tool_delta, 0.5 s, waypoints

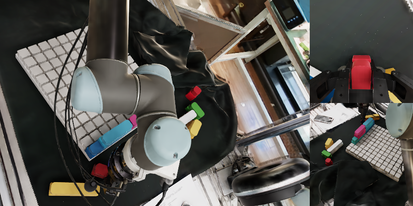R 193 750 125, 0 100 0, -23 0 -97, 32. Camera 768, 37 83 42, 91 -41 0

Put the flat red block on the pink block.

R500500451500500500469
